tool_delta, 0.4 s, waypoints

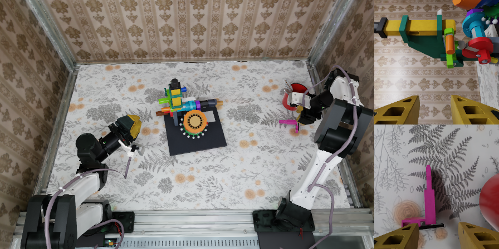R 424 899 553, -32 94 11, 23 -4 97, 35. L -186 758 451, 70 -2 71, 2 100 1, 26. Camera 965, -2 87 50, 100 2 0

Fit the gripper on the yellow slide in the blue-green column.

R503489500505501501499 L500500500500500500499
